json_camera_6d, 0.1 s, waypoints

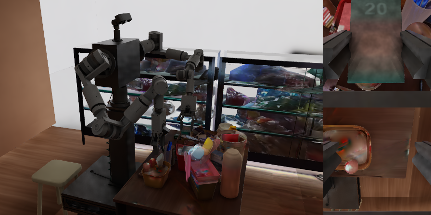R -12 206 1447, 1 93 37, -33 35 -88, 74. L 148 129 1769, -10 97 -21, -98 -7 17, 48. Camera 947, 0 -94 -34
{"right": {"position": [-0.012, 0.206, 1.447], "rotation": [0.943, 0.116, -0.313, -0.334, 0.346, -0.877], "gripper": 0.074}, "left": {"position": [0.148, 0.129, 1.769], "rotation": [-0.151, -0.224, -0.963, -0.983, -0.068, 0.170], "gripper": 0.048}}

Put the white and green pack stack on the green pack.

{"right": {"position": [-0.012, 0.206, 1.447], "rotation": [0.943, 0.117, -0.312, -0.333, 0.345, -0.877], "gripper": 0.074}, "left": {"position": [0.149, 0.089, 1.798], "rotation": [-0.181, -0.228, -0.957, -0.976, -0.077, 0.203], "gripper": 0.046}}
